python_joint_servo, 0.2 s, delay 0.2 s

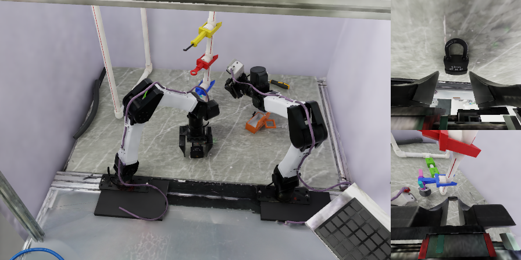R joints 25 81 50 16 -21 -26, 382 -76 225, 67 71 -23, 74 -59 34, 26. L joints -51 108 71 -54 0 -58, 167 44 30, -2 2 -100, 11 -99 -2, 83. Camera -740 -45 1165, 67 7 -74, 9 -100 -1
right.servo_j([0.435, 1.418, 0.881, 0.281, -0.369, -0.448])
right.gripper.move(0.026)
left.servo_j([-0.896, 1.890, 1.235, -0.951, -0.002, -1.013])
left.gripper.move(0.083)

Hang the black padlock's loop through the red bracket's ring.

right.gripper.move(0.000)
left.servo_j([-0.896, 1.914, 1.206, -0.870, -0.002, -1.013])
left.gripper.move(0.081)
